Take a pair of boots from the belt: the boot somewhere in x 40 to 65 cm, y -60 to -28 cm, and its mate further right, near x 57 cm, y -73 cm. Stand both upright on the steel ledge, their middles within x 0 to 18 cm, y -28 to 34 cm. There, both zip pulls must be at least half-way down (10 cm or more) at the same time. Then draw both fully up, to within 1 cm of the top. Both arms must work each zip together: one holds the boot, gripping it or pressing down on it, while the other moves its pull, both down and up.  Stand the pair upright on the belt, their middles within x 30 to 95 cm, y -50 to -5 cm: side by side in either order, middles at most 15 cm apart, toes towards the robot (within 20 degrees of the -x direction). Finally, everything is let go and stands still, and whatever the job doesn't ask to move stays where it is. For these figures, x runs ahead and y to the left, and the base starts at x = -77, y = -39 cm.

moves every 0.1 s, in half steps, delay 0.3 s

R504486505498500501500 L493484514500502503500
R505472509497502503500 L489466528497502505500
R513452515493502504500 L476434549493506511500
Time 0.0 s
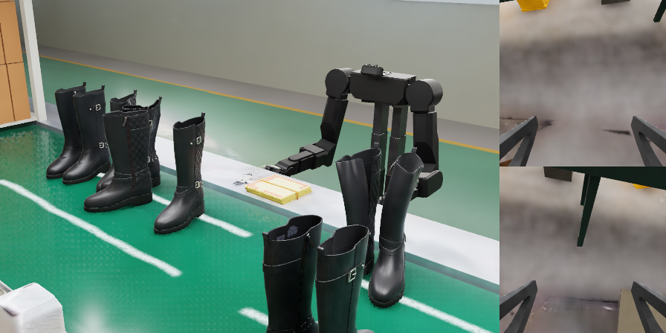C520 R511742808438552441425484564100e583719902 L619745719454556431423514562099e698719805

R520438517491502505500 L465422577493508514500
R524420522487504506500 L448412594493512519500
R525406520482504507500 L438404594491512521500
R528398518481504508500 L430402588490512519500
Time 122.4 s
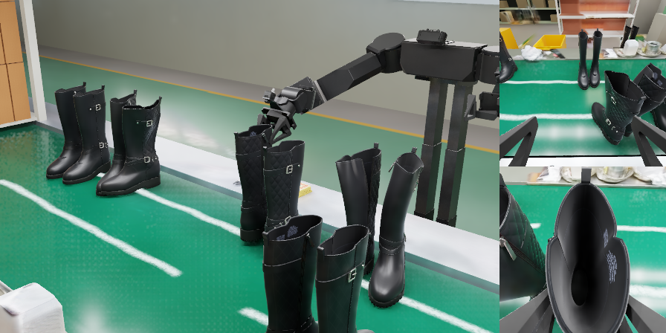C520 R508627640447560440425499566052e548607744 L649597591435527429426500567099e753573630

R499460487494500503490
R501460486494498503490
R501460486494498503490
R502460487493498504490
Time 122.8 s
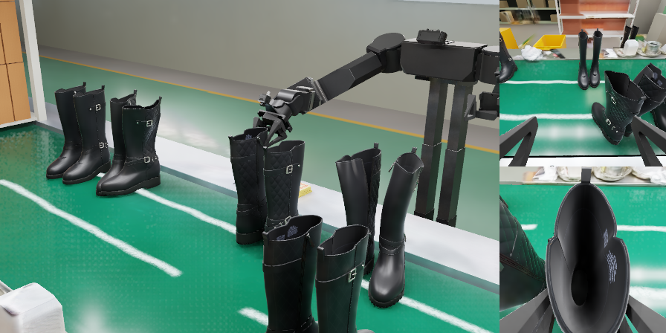C520 R507628640446561441426499567052e549606742 L649597591435527429426500567099e753573630

R502466487496498504490
R505482493
R504492496
hold
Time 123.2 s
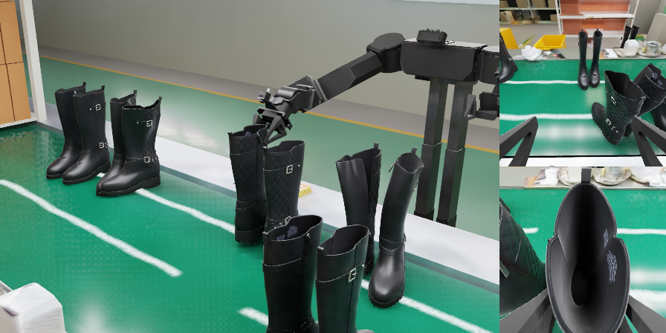C520 R506624639445558440426499567052e549605742 L649597591435527429426500567099e753573630

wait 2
R500514500
R501530499499500501490
R501544501
R504562504
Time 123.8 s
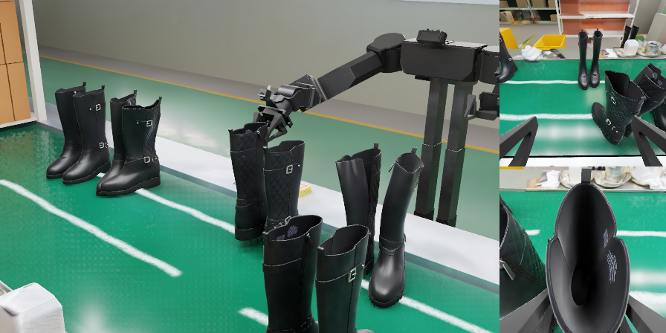C520 R507623638446558439425499566052e549605741 L649597591435527429426500567099e753573630

R501560507
R498546507
R495530507
R497524506
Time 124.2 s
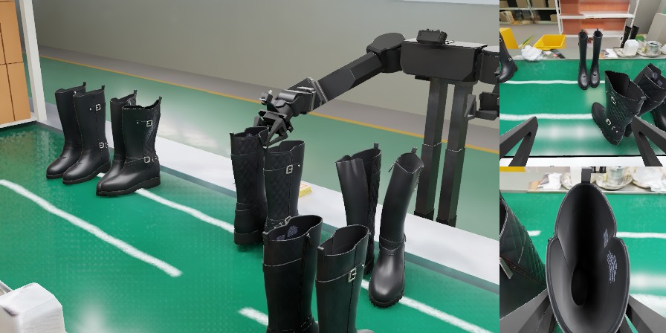C520 R507628637445557438425499566052e549607741 L649597591435527429426500567099e753573630

R498522504
R500522506
R500522506
R498520504
R498510504
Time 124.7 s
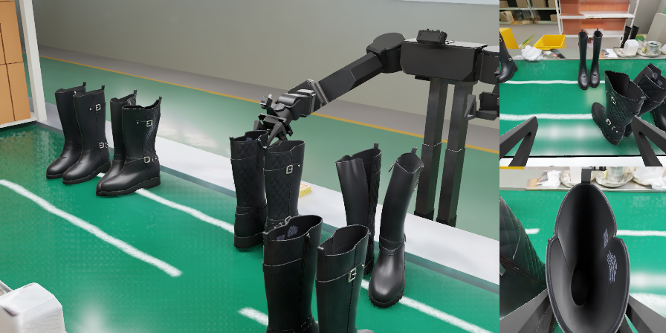C520 R507629638445557438425499566052e550608741 L649597591435527429426500567099e753573630

R500510503
R500508503
R500510503
R500504503
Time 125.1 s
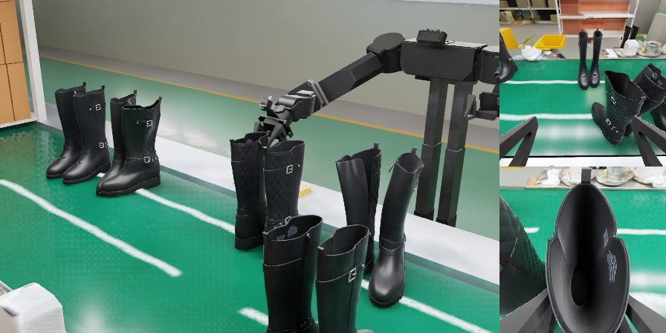C520 R507630638445557439425499566051e550609742 L649597591435527429426500567099e753573630

hold
R500502500500500500535
R500502500500500500535
R501502501500500500531
R503504500500500500511
R501506501
R501506501
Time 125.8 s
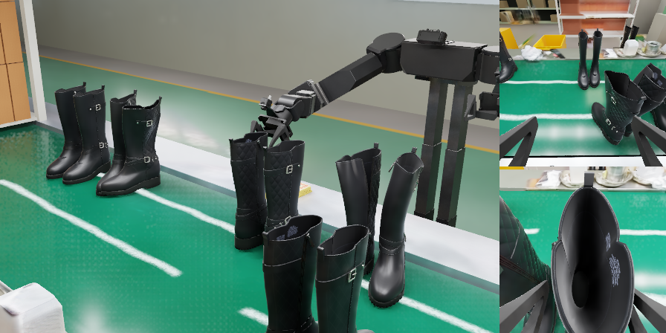C520 R507630638445556438425500566084e550609742 L649597591435527429426500567099e753573630

R501506501
R501504501
hold
R509490513
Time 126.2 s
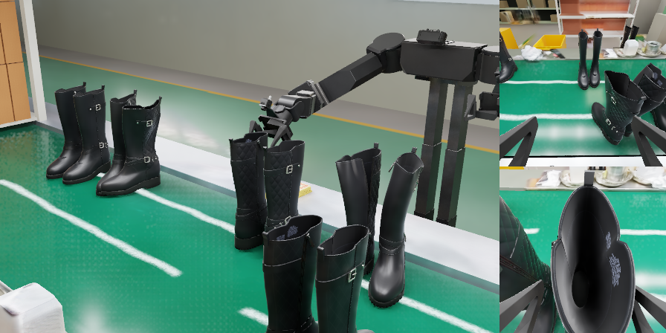C520 R507631638445557438425500566084e550609742 L649597591435527429426500567099e753573630

R519478524
R539456537
R541440557
R547434560498496504500
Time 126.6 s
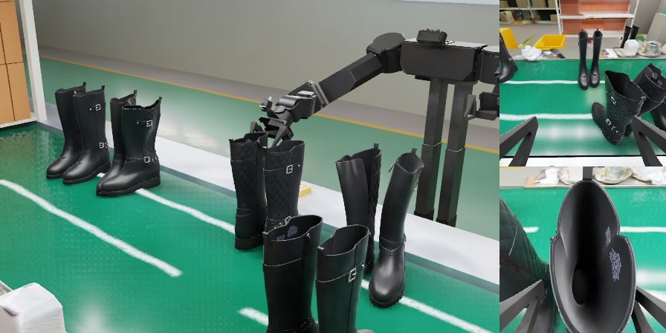C520 R510630639446558439425501567084e549609744 L649597591435527429426500567099e753573630

R554436554498494504500
R547446543500496506500
R539456537498496507500
R527466527498496504500
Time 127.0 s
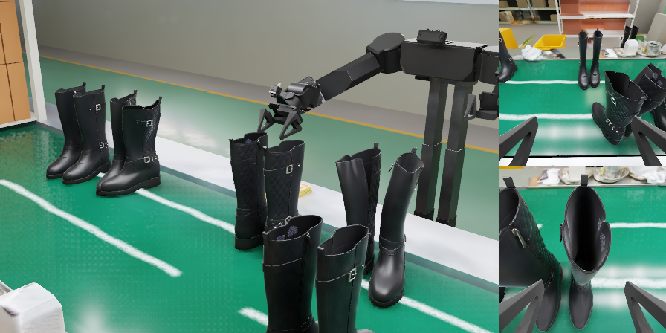C520 R517621650446559440426501567084e546609751 L649597591435527429426500567099e753573630

R516470523
R505480514
R500484508
R495488507
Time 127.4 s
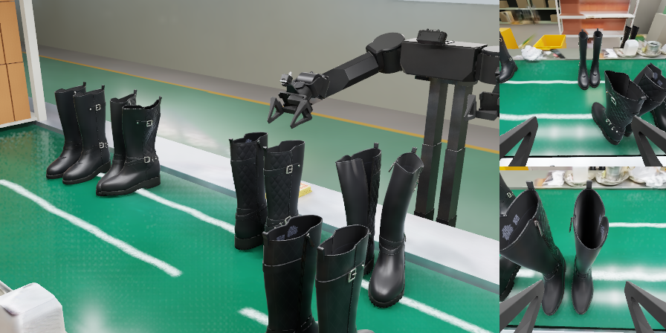C520 R524616655447558438425501566084e545607756 L649597591435527429426500567099e753573630

R495488507
R495488507
R497492506
R497494503
R499494501
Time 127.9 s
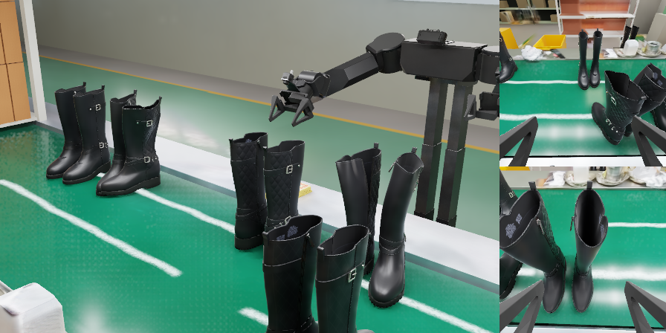C520 R524615656446558438425500566084e545607757 L649597591435527429426500567099e753573630

R499494501
R500494500
R499494499
R499494499
R499494499
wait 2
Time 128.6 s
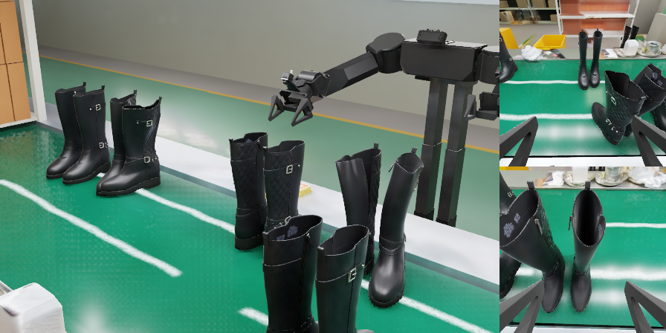C520 R524615656446557438425500566084e545607757 L649597591435527429426500567099e753573630

hold
hold
hold
hold
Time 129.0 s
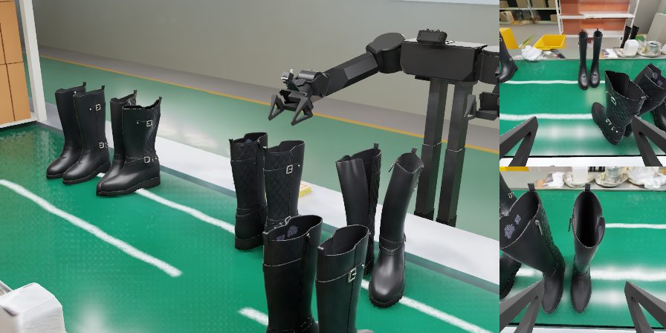C520 R524614656446557438425500566084e545607757 L649597591435527429426500567099e753573630

hold
hold
hold
hold
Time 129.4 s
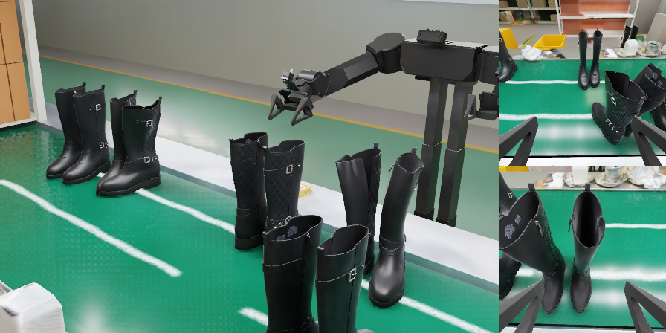C520 R524614656446557438425500566084e544607757 L649597591435527429426500567099e753573630

hold
hold
hold
hold
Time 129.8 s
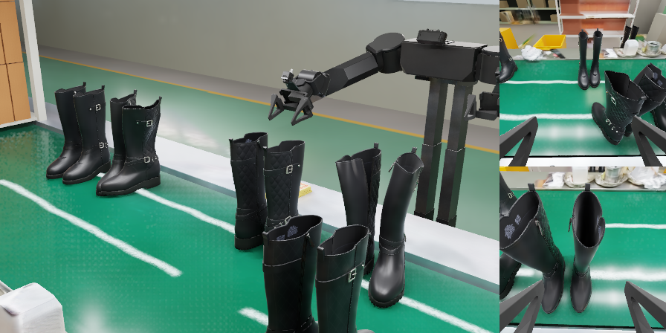C520 R524614656446557438425500566084e544607757 L649597591435527429426500567099e753573630

done
